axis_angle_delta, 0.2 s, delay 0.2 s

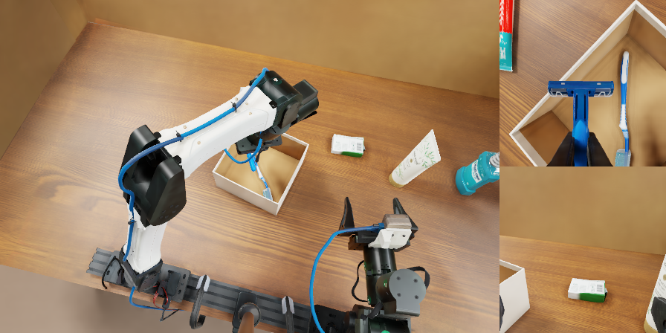R 242 -207 195, 98 20 -2, 20 -98 5, 97. L 336 88 159, 17 36 -91, 52 -82 -23, 10. Camera -19 -14 832, 40 11 -91, 25 -97 0

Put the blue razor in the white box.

right position: 0.0 0.0 0.0
left position: -0.5 -1.6 0.6; rotation: 0.72 -0.60 -0.35 2.0; gripper: 0.4
